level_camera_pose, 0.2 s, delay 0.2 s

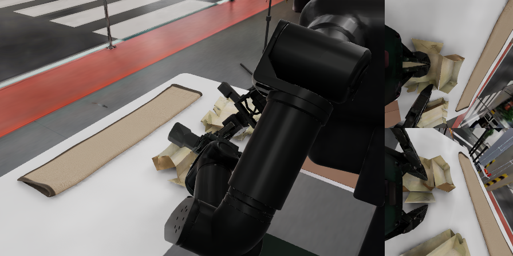R 44 714 973, -68 74 -1, 45 42 79, 81. L 8 718 874, -24 78 58, 47 -43 77, 0. Camera 737, 0 54 84, 100 0 0
R511678493432574499545542579081 L502680468476578558547457577000

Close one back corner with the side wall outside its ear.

R511674490434575502546538580049 L502680468476578557547458577000
